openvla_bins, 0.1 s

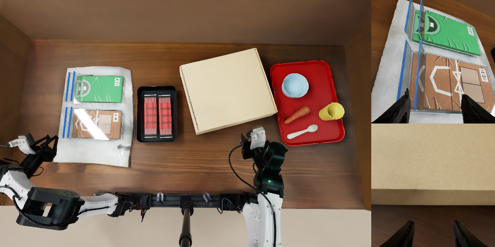R 249 49 910, -20 -62 75, 97 -25 6, 36. L -540 62 899, 23 -73 64, 92 -5 -39, 45. Camera 1056, 0 -18 -98

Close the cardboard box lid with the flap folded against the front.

done
